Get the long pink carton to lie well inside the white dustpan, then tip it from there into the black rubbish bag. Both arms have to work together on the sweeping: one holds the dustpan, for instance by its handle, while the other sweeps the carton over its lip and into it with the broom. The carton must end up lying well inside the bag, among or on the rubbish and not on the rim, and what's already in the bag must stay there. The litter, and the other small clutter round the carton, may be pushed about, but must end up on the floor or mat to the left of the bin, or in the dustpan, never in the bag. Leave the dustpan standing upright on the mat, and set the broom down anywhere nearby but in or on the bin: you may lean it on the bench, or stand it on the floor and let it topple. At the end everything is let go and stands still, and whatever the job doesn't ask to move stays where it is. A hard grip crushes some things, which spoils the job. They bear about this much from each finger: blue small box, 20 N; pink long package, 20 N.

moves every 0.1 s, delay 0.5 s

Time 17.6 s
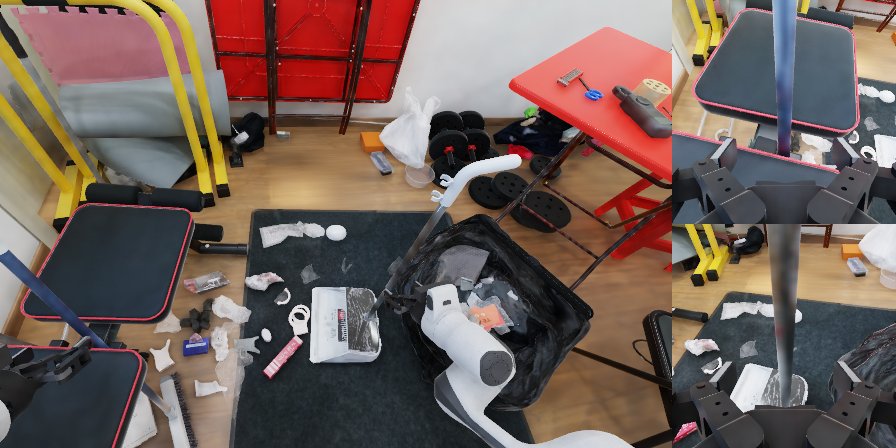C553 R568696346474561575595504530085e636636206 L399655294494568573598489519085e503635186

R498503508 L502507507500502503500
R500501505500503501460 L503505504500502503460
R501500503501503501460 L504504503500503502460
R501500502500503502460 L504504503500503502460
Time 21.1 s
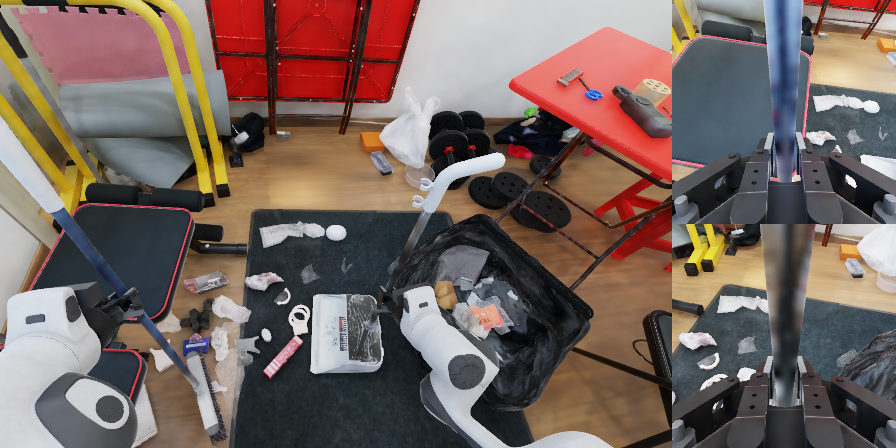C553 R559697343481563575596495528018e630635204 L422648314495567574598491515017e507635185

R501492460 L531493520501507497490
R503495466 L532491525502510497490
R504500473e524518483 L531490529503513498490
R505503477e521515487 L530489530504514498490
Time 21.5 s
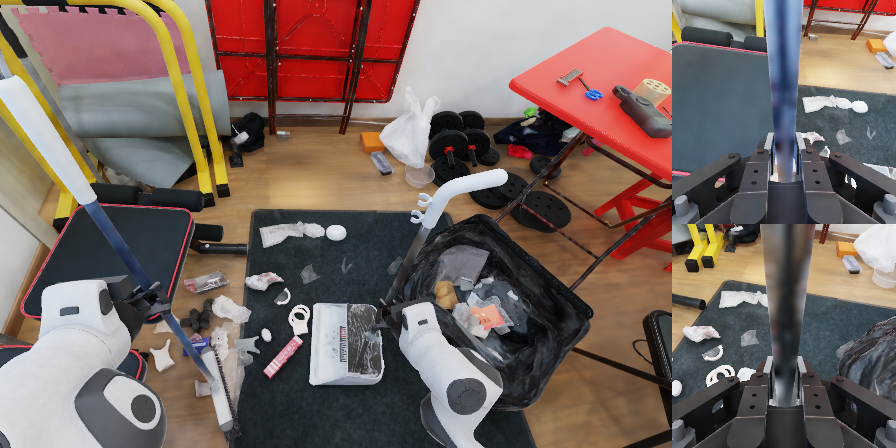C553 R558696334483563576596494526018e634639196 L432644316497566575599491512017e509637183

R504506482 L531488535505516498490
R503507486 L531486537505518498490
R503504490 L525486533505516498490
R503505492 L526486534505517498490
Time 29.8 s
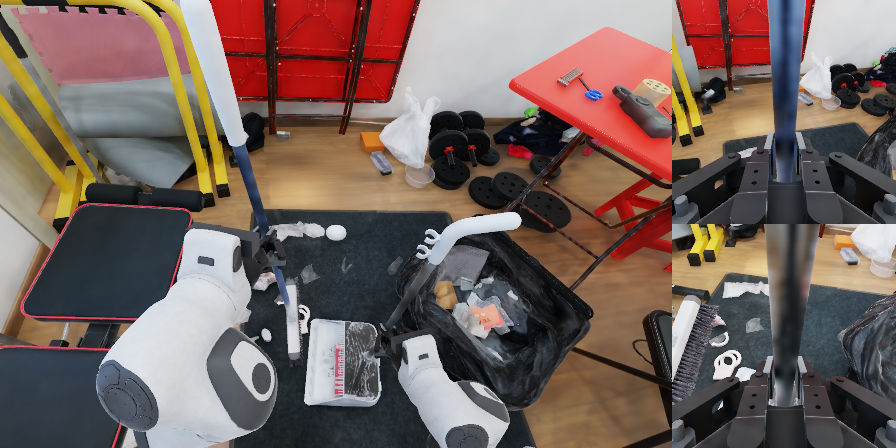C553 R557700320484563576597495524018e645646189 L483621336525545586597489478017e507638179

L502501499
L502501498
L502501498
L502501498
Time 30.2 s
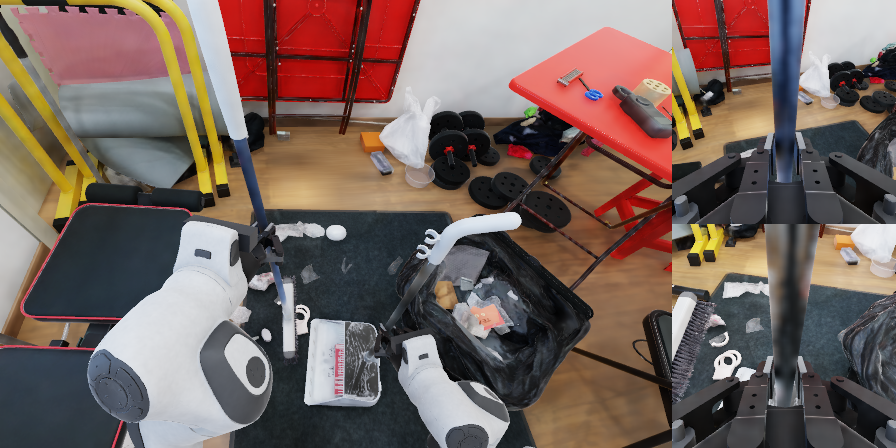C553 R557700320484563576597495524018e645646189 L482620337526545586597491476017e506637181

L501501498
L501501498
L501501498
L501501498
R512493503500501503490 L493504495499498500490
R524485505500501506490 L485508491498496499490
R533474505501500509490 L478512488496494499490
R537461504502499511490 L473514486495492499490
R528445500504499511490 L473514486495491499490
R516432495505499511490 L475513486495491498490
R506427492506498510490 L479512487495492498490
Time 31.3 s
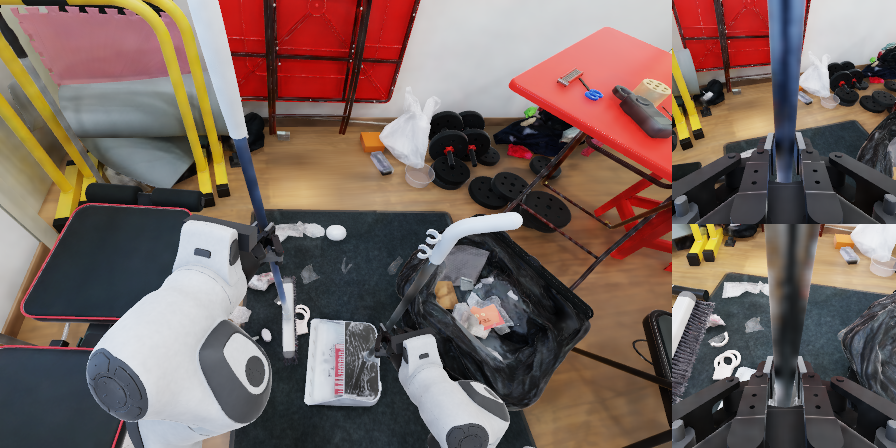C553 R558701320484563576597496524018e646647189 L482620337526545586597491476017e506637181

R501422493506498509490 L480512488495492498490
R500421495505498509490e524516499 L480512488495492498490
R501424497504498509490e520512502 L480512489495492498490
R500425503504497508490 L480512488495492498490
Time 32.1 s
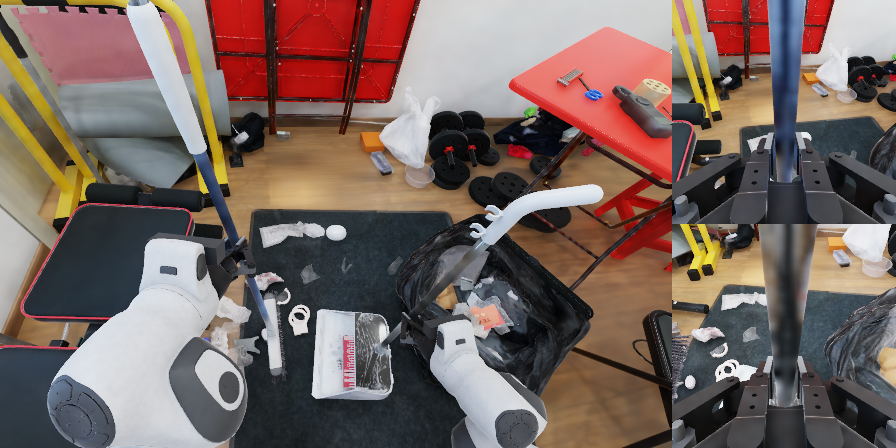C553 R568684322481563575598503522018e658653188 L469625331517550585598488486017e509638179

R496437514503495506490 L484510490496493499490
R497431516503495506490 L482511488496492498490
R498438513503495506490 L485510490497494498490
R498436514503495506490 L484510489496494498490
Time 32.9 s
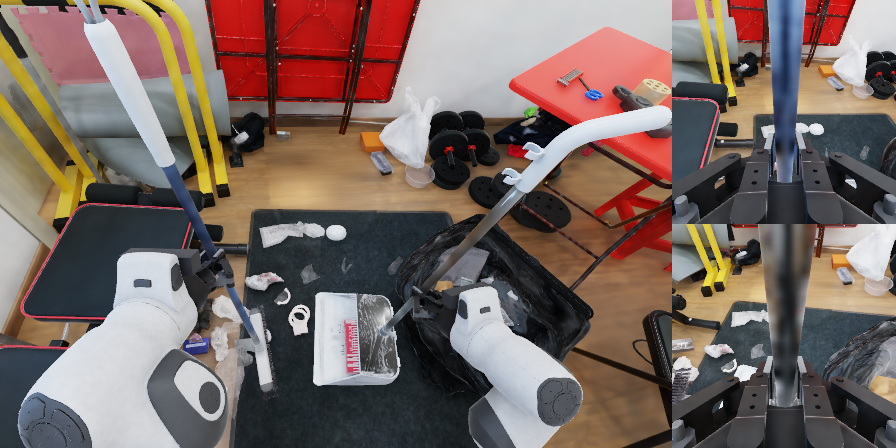C553 R568660328477563575597504526018e659649197 L460630327511554583599487495017e511638179

R500434513503495506490 L483511488496493498490
R501428515503495506490 L481512487496493498490
R501436511504496507490 L485510489496494498490
R506435511504497507490 L484510488496493498490
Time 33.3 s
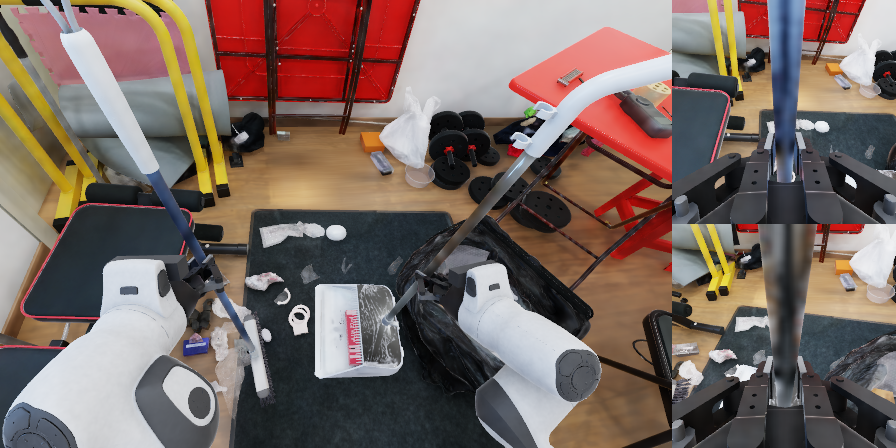C553 R567650333476563573596504528018e658645202 L455632324508556583599486500017e511639179

R512434510503497506490 L483511488496493498490
R518429510503497505490 L480512487496492498490
R515437506503497506490 L485510489496494499490
R524442502503499506490 L483510489496494499490
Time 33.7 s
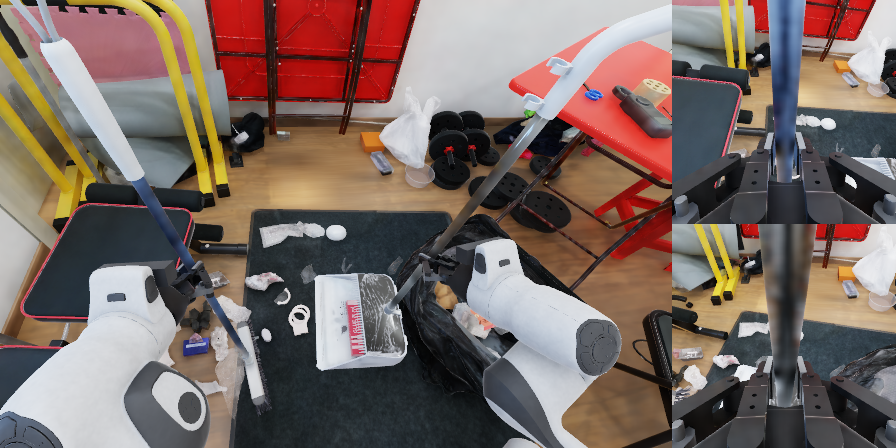C553 R567639338474564573595504531018e656642208 L451634322505558582599486504017e512639179

R533447497503501505490 L482511488496494499490
R542448495503503504490 L478512488496493498490
R535453493504502505490 L482510490497494498490
R540458491505503504490 L481510491497494498490
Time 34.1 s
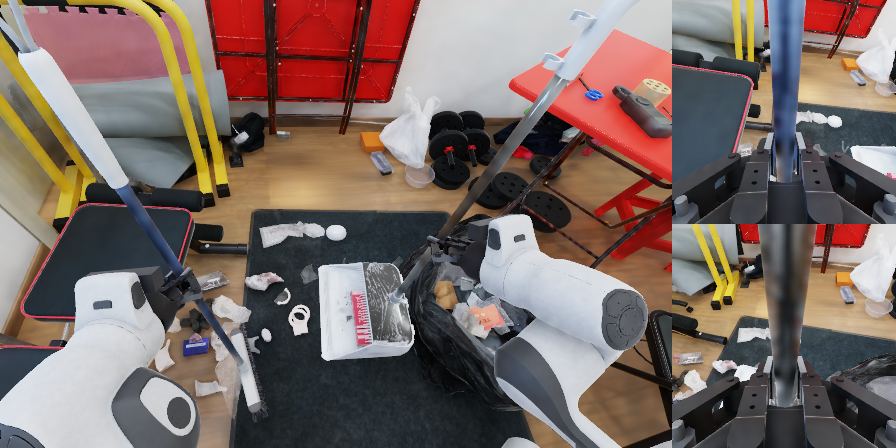C553 R569629342474564572595503531018e653639212 L446636319503559580599485508017e513639179

R546463488505505504490 L479510492496494498490
R554466486505506502490 L475511492496494499490
R547467486505505503490 L479509494496495499490
R549467484506505502490 L478508496497496499490
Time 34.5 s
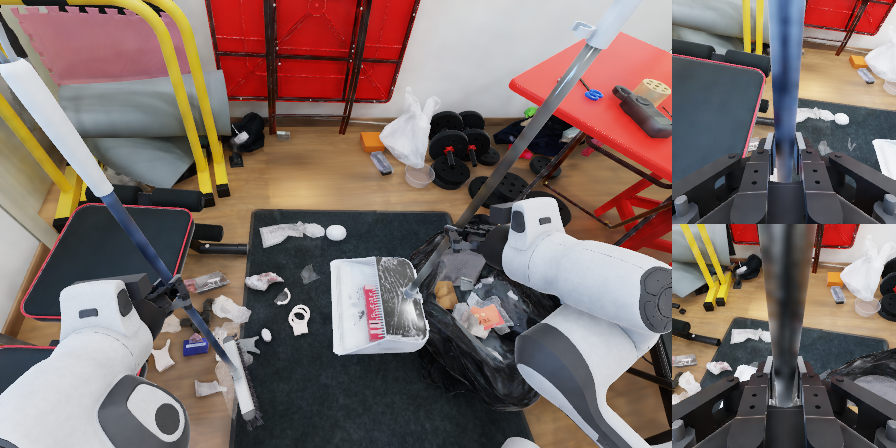C553 R576622344478566572596503528018e653639213 L441638316500561579598485511017e513639179

R550467484506506502490 L477507497497496499490
R555467483506507501490 L474507497497497500490
R545468485506505502490 L477504498497497500490
R546468484506505502490 L476502499498498501490
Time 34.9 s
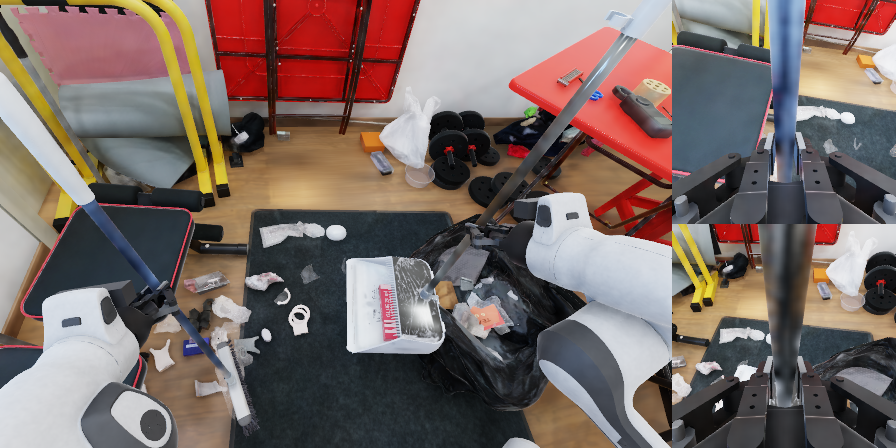C553 R586619343483567572598502522018e653639211 L436641314498562578598484515017e513638180

R548469484506506501490 L475501500
R554469484506507500490 L472501500
R545470485507505501490 L477500501
R546470485507505501490 L477500502
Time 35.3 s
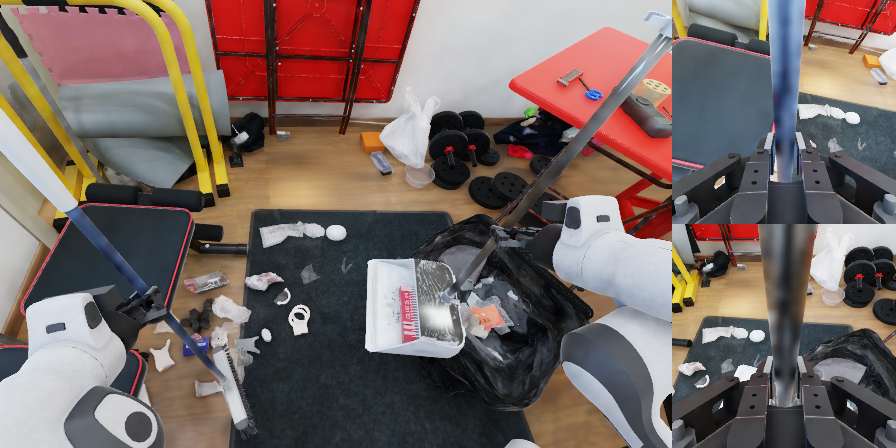C553 R598618341490568572599499514018e654641208 L431643313497563578597483518017e512638181

R548470485506505501490 L477500503
R554471485506507500490 L475500503
R545471486506505500490e496506482 L479499503
R546471486506505500490 L479499503
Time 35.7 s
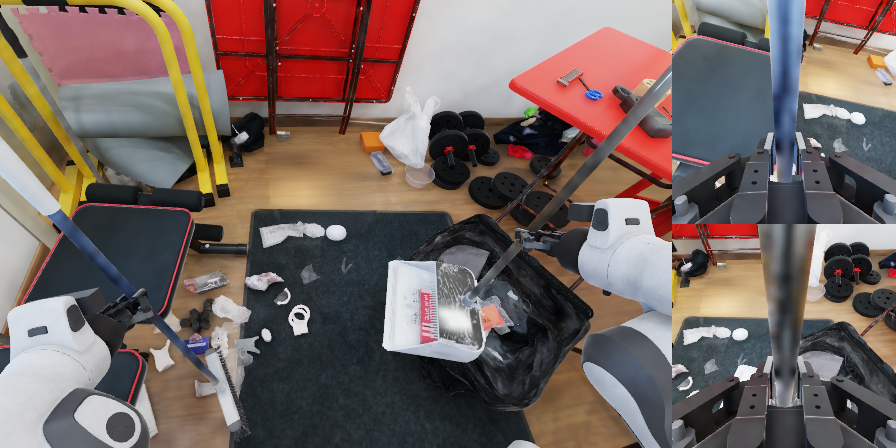C553 R610616339498569572600497506018e655642205 L426644312496563577597483519017e510637182

R547471485506506499490 L479499504
R553471485506507499490 L477499504
R543472486506505499490 L481499505
R545472486506505499490 L481500505
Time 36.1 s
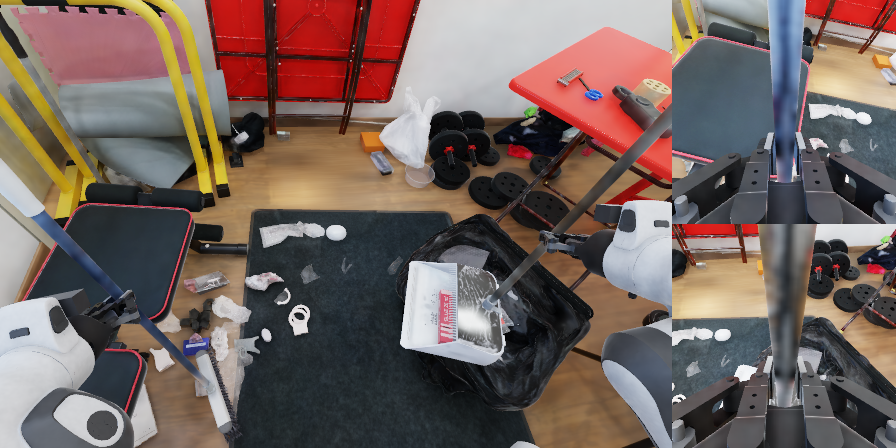C553 R622615337505569572600494499018e654643202 L420645311495564577597484520017e508636184

R547472486506506499490 L480500505
R552472486506507498490 L478501505
R543473487506505499490 L482500505
R544473488506505498490 L483503504
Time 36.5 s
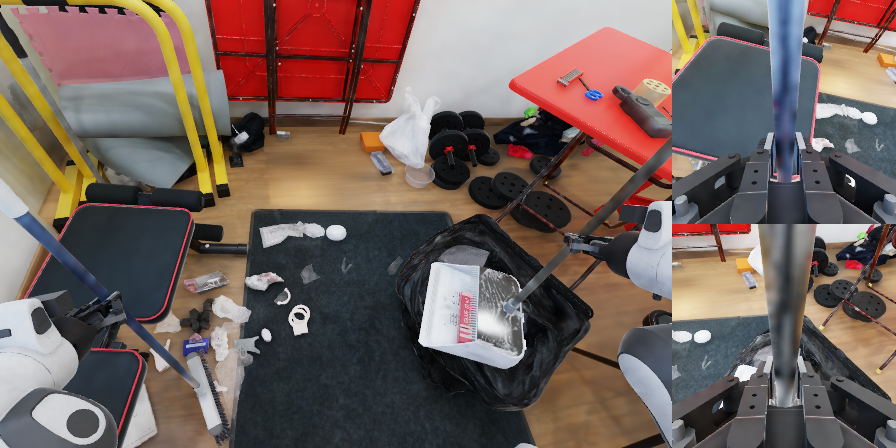C553 R634614336513570570599491490018e653643200 L415646311494564576597485520017e506635187

R546473488506506498490 L483505504
R552472489506507497490 L482507503
R542473489506505498490 L485505504
R544473490505506497490 L484507503
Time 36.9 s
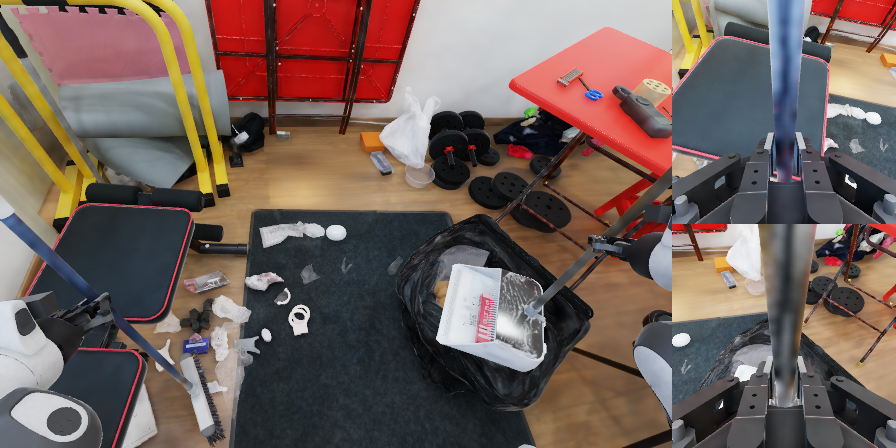C553 R646613335521570569598488483018e652643199 L410647311494564576597485520017e504634189

R546474491505507497490 L483508504
R550474491505508496490 L481509503
R544480495501510492490 L482516502
R536486499498511489490 L485521501
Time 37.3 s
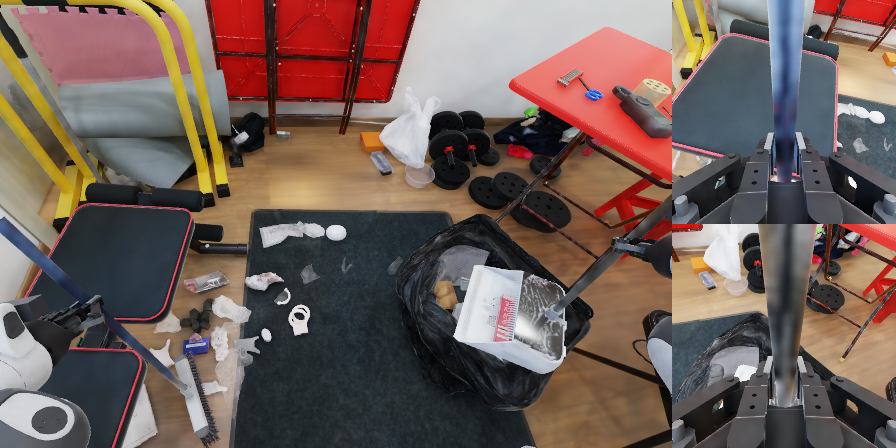C553 R658612334528569566596485475018e651643199 L405650310495565576597484520017e502633191

R519492507495510486490 L490527501
R505496514493509484490 L495531500
R489492521493506485490 L498523501
R480486525493504486490 L499514501
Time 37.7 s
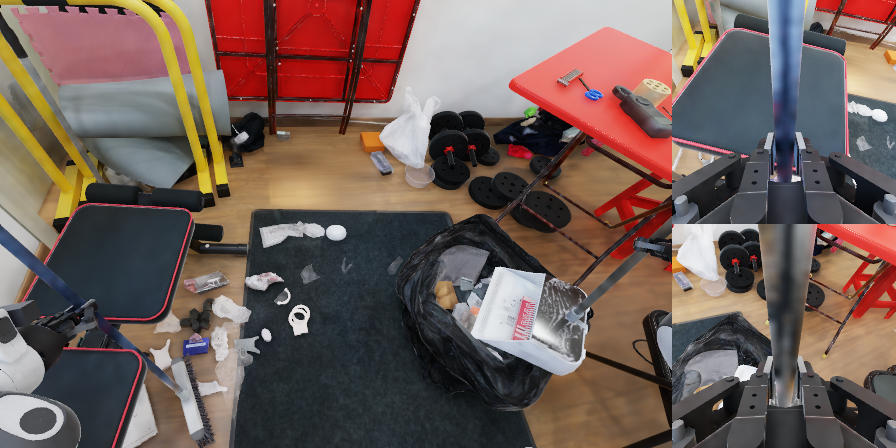C553 R669612334536569563593482467018e650642200 L402654309495565576597484519017e500633192

R477481525495503489490 L499504501
R487482518497503492490
R493483515498503493490 L499498501
R498484511499502494490 L499498501
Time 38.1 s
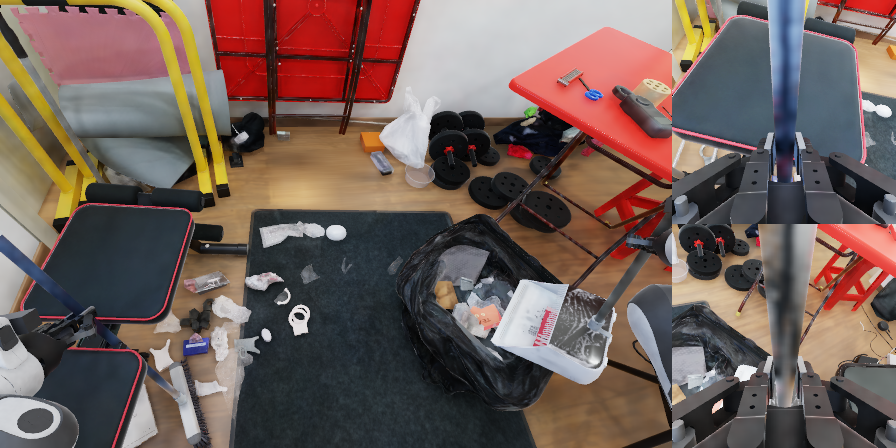C553 R674617338551569551585466461018e645638205 L399661309496566575597484519017e499632193

R500485509499502495490
R501486507499501496490
R502486505500501496490
R504486504500501497490
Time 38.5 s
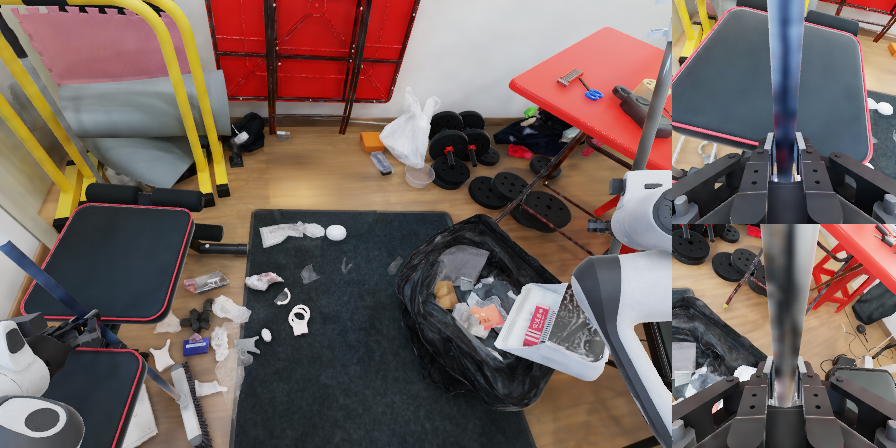C553 R665617347560567544580452464018e638634215 L399664309496566575597484519017e499632193

R505486502500501497490
R506486502
R506486501500500497490
R506487501
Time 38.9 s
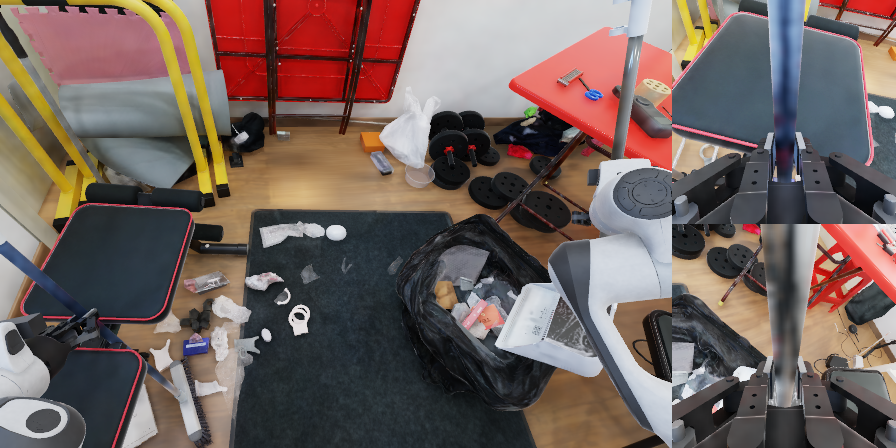C553 R660618352564566540577447464018e634632221 L399663309495564576597484519017e499633193

R508486499
R510486497
R512485496
R512485495
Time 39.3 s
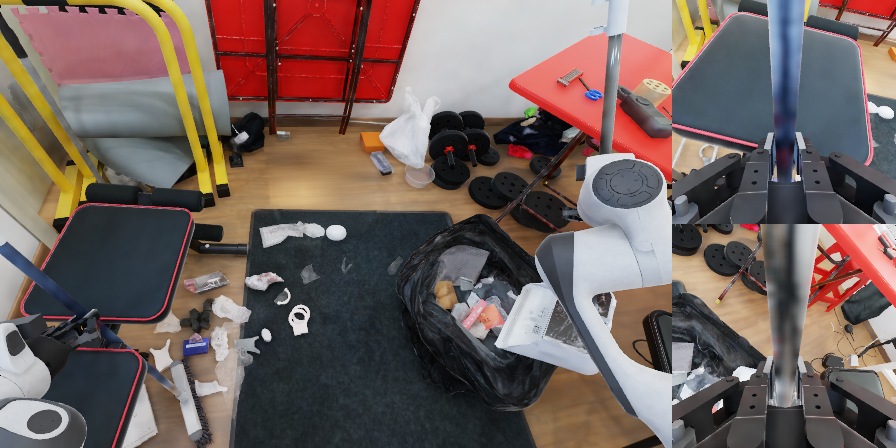C553 R658618354566565538575444465018e632631224 L399663309495564577597484519017e499633192

R512485495
R512485494
R511486495
R507487496
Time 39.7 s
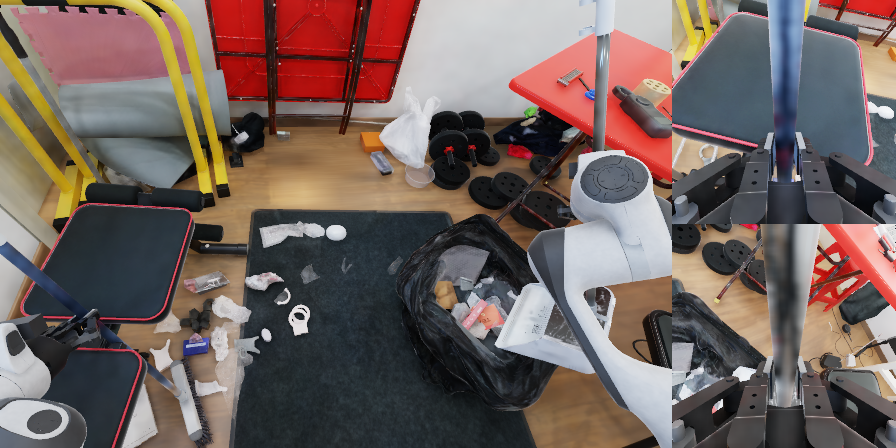C553 R657619356567565537575443465018e631631226 L399663309495564577597484519017e499633192

R502490498
R497494500
R494497501
R494500501
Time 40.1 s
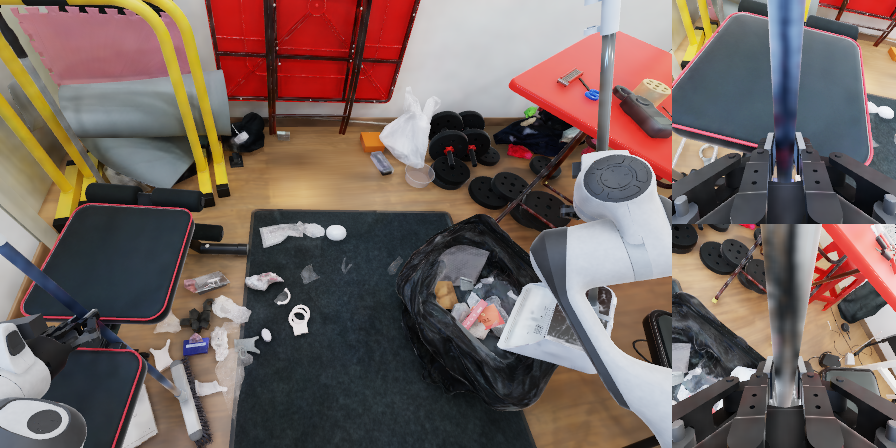C553 R659618355567565536574443464018e631631226 L399663309495564577597484519017e499633192

R497502501
R499503501
R500503500
R500503500
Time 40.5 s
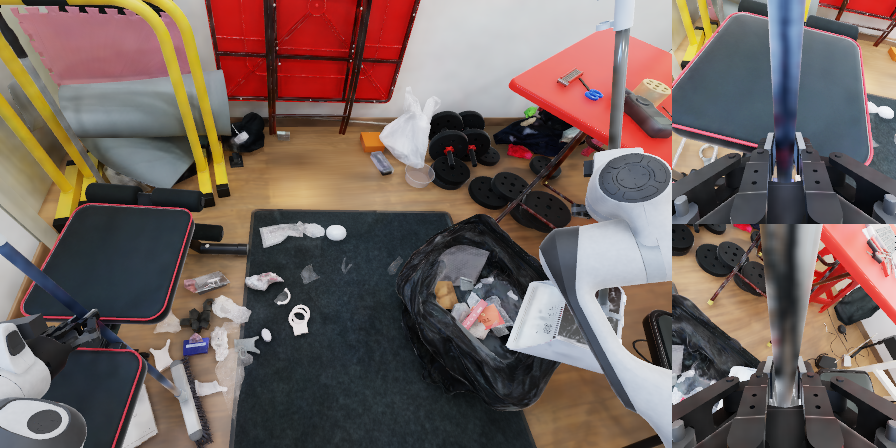C553 R661615354568564538574443464018e630631225 L399663309495564577597484519017e499633192

R500503500
R500503500
R500503500
R500502500
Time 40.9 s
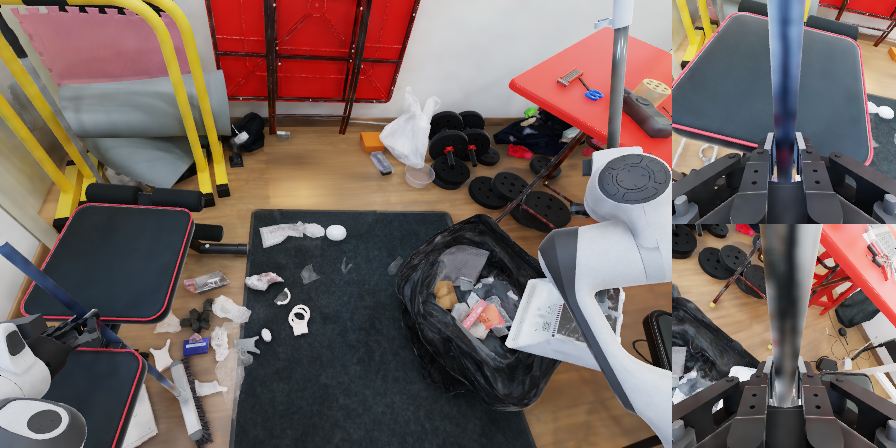C553 R660614354567563539574443465018e630631225 L399663309495564577597484519017e499633192

hold
hold
hold
hold
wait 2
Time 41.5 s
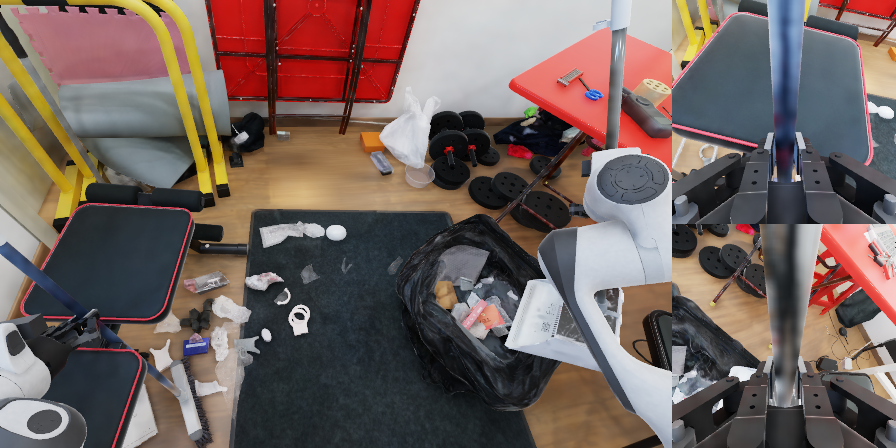C553 R660615354567563538574443465018e631631225 L399663309495564577597484519017e499633192

R489489498500498501490 L500500501499500500540
R479478496501496503490 L500500501499500500540
R471467494502494504490 L500500501499500500540
R475469493501495503490 L500502500499500499540
R472471490500495504490 L500505500499500499540
R468474489499494505490 L500505500499500499540
R462474489499493506490 L500505499499500499531
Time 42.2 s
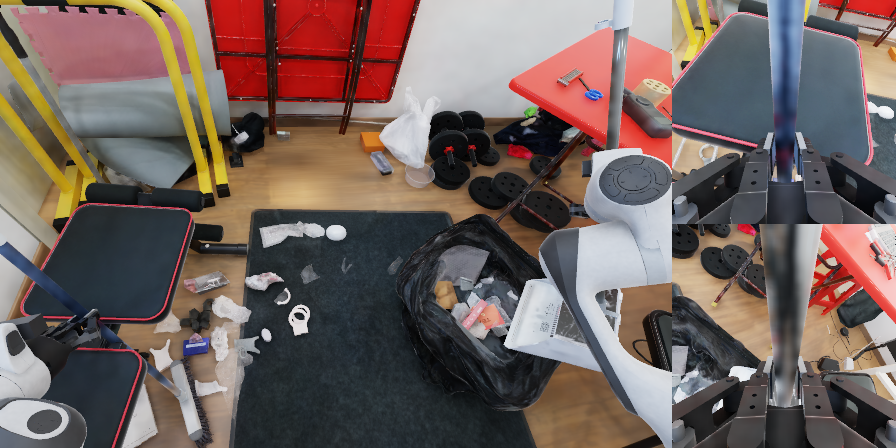C553 R659614354566564540575444465018e631631225 L399663309495564577597484519022e499633192

R455479490499491507490 L500504499499500499522
R452485490500490507490 L500503499499500499512
R454492492500491506490 L501501498
R454497491500491506490 L501501498
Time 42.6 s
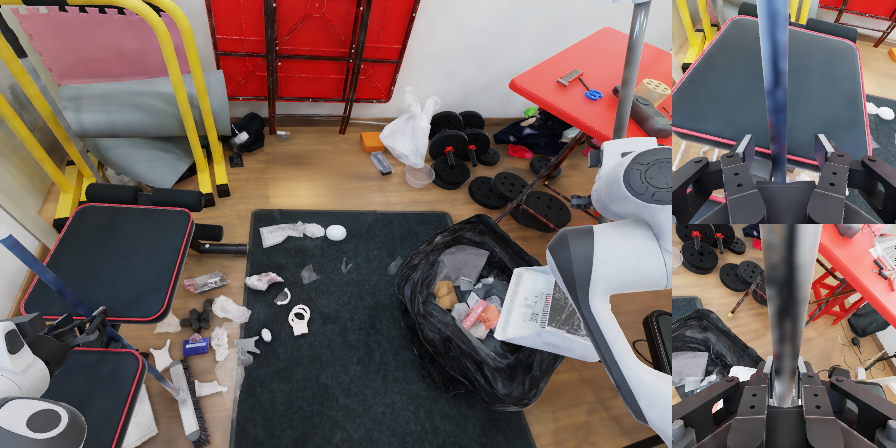C553 R651606353560565547580449468018e630631225 L399662309495564577597485519059e499633192

R453499491500491507490 L501500498
R456500492501492508490 L501500498
R457502493502492508490 L501489488
R458503494502492508490 L502478477
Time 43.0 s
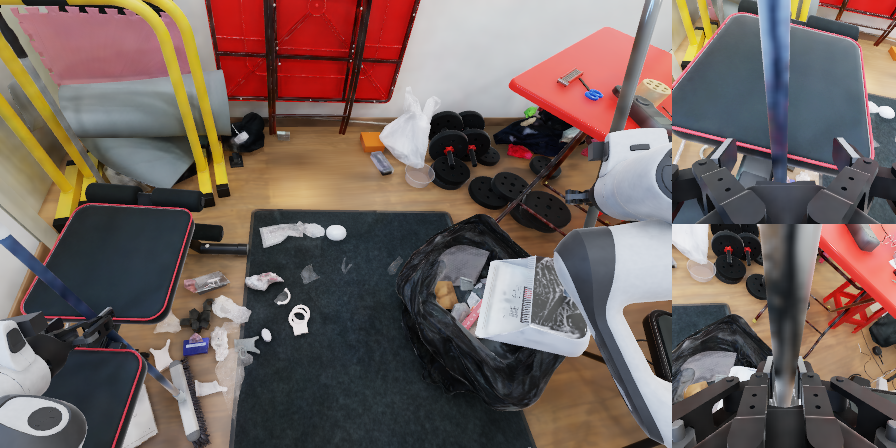C553 R638601351550568554586456475018e630631225 L399663310495564576597484519085e499633193

R457504496503492509490 L502467468
R468504497502494507490 L502471472
R467505498503494507490 L503468473
R465506498503493507490 L503467474
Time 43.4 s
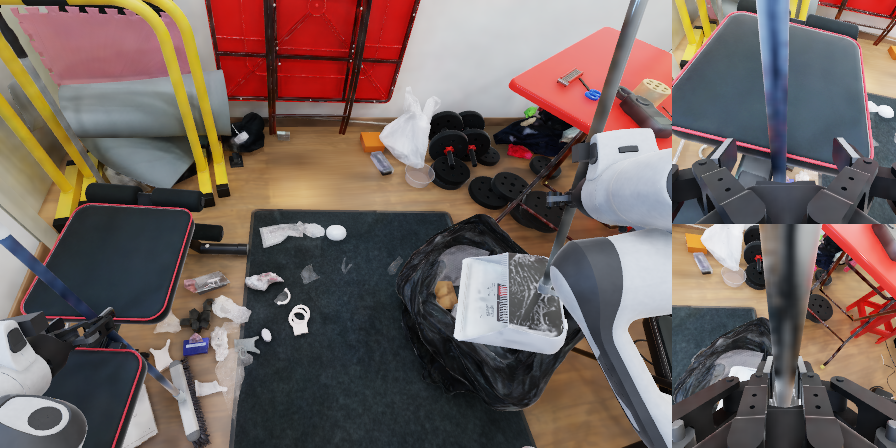C553 R625600349539570560591462484018e631631224 L399663309496565576597484519085e499633193

R459507499503492508490 L503463474
R467506498502494506490 L501471480
R464507499503494507490 L500482487
R460508500503493508490 L500493494
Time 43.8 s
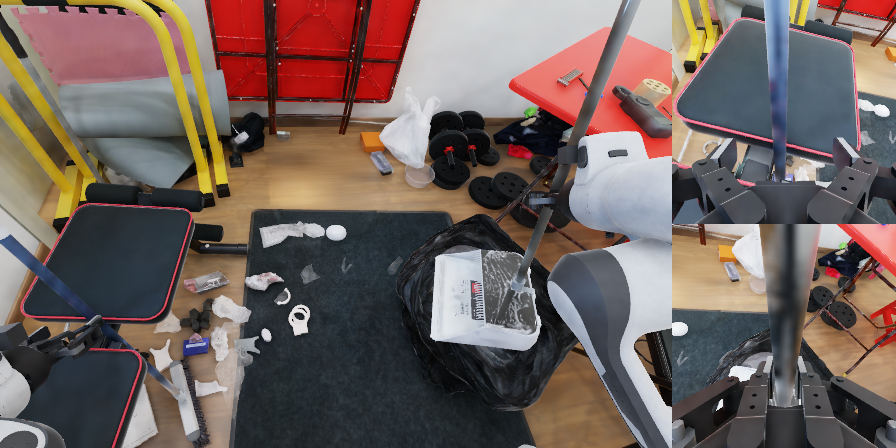C553 R614601349529571564595469491018e632631223 L399656302496565576597484519085e501633190

R458509500503492509490
R454510501503492509490
R452511502503491510490
R455511502503492510490
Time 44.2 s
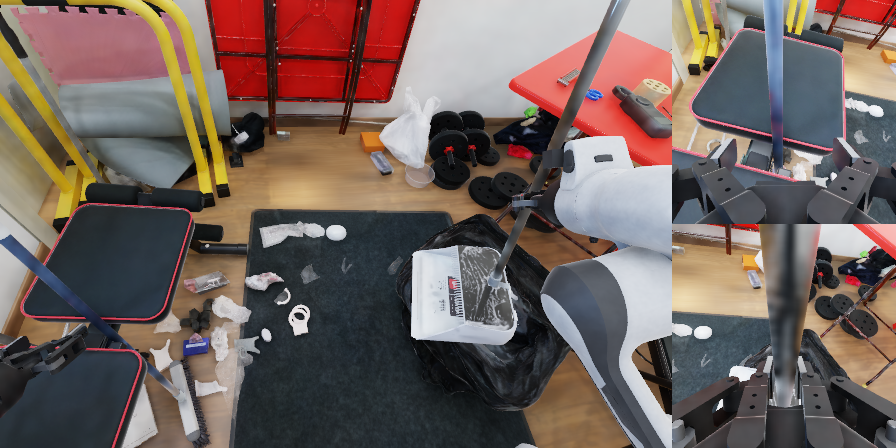C553 R604602349519571568597475499018e633632221 L400646296496564576597484519085e503634188

R454512503503491510490
R454513504503491510490
R455513505503491510490e501500498
R456517505503492510490e501501498
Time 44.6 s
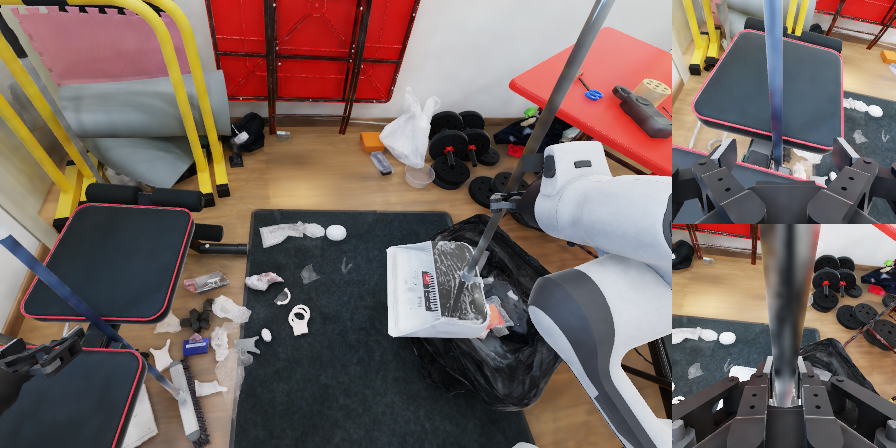C553 R592604350508570571598482507018e634632221 L400646295496565576597484519085e503634187

R458521505502492510490
R458525505502493509490
R465533500502495508490
R472539497501496507490
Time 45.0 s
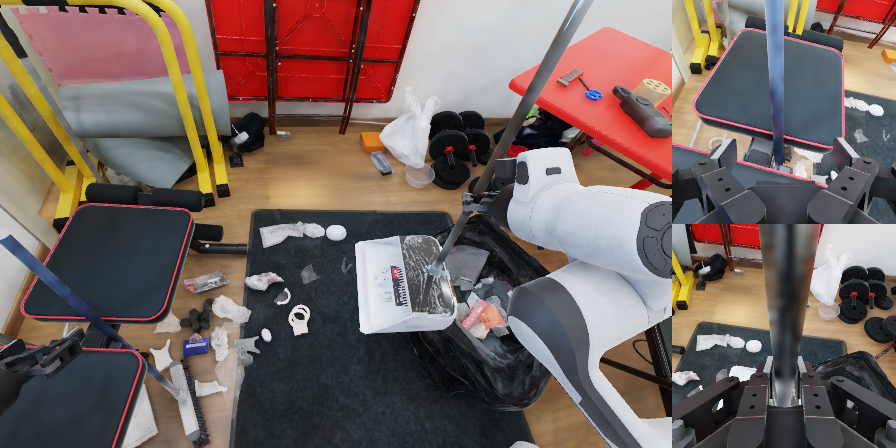C553 R578608352495567574598490517018e635632221 L400646294496565576597484519085e503634187

R478544494501497506490
R487533492500499505490
R494534489500500504490
R498535488501502503490
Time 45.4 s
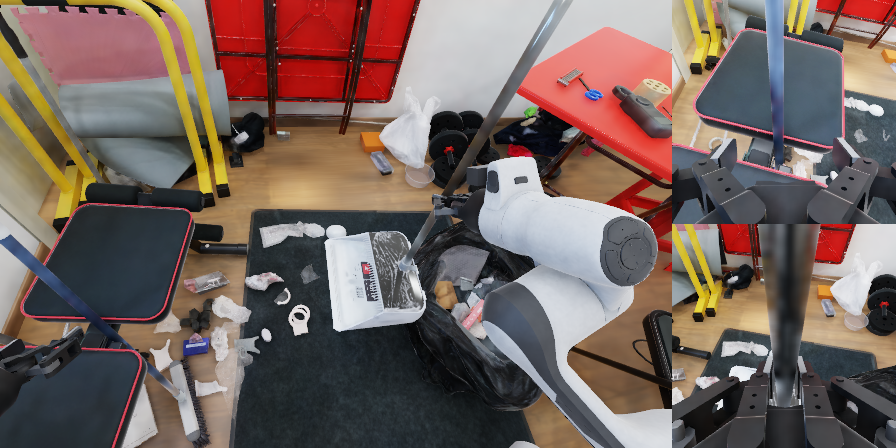C553 R566614355483564575597496525018e636632221 L400646294496565576597484519085e503634187

R500541487501502503490
R501532489501503502490
R503534489501503502490
R505535489502504501490
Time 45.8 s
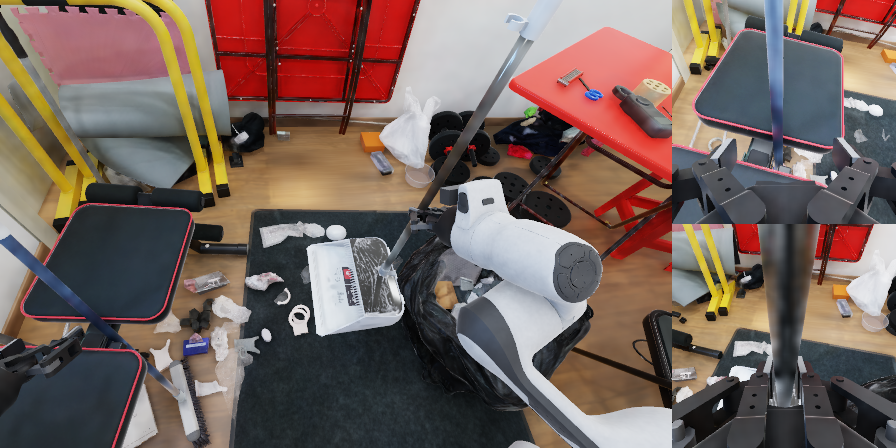C553 R559626355477563575596500529018e637633219 L400646295496565576597484519085e503634187

R506540489502504501490
R506532492502504501490
R507533492501504501490
R507534492502505501490
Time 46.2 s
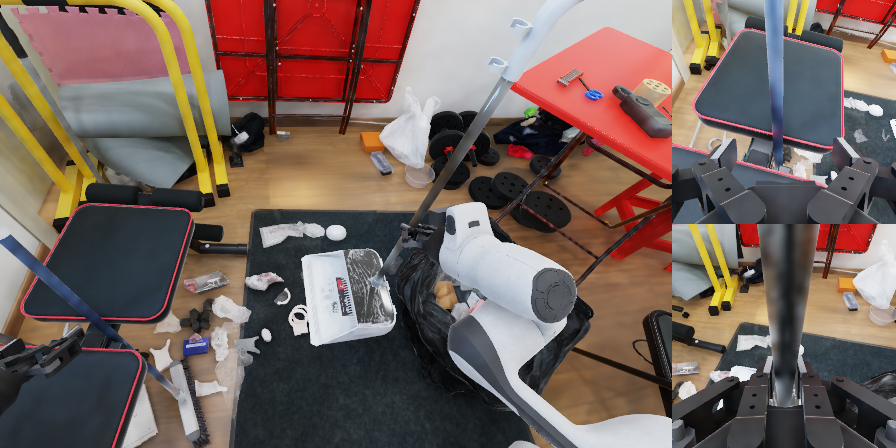C553 R557637352476563574595502530018e640634216 L400645295496565576597484519085e503634187

R507539491502505501490
R507530493502505501490
R511532494502504501490
R515532496502504501490
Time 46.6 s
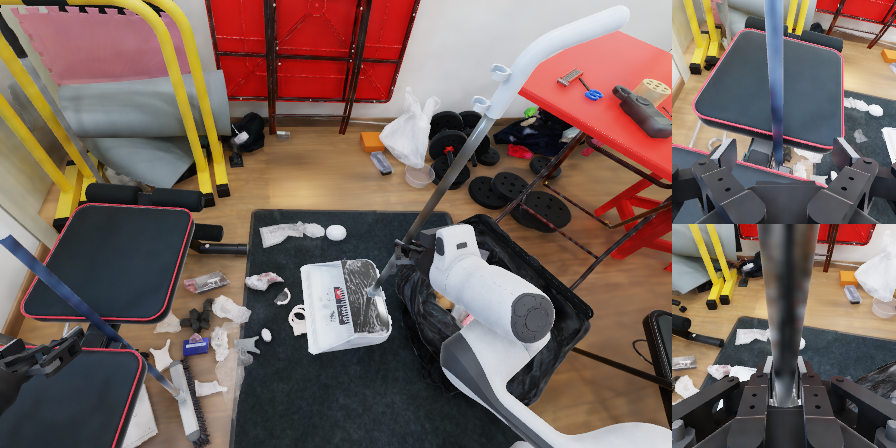C553 R557649350476563574596502529018e642635212 L400645295496565576597484519085e503634187

R518536498502504501490
R516527498502504501490
R519528500502504501490
R522529502502504501490
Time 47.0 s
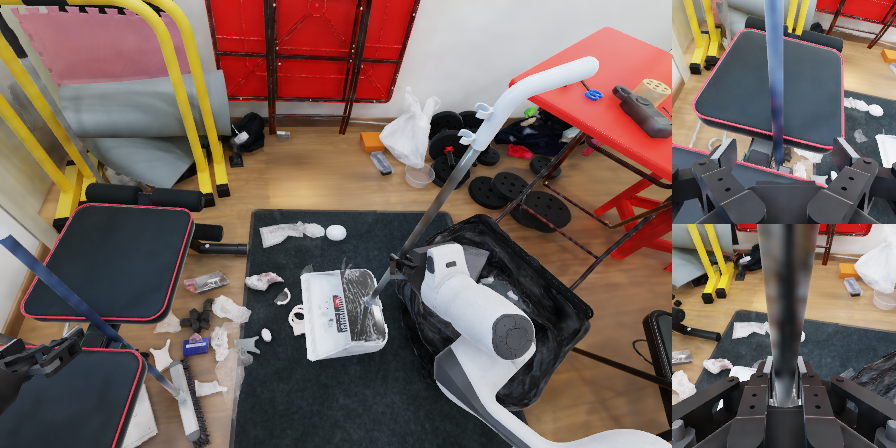C553 R557661347477563574596502528018e642636209 L400646295496565576597484519085e503634187

R526533504502503501490
R523525504501503501490
R524526505501503501490
R524527505502503502490
